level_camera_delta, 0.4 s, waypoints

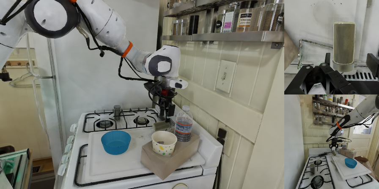R 129 368 731, -1 100 0, -27 0 96, 64. Camera 501, 1 32 95, 100 -5 0

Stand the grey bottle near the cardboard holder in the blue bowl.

R520539503499499503501
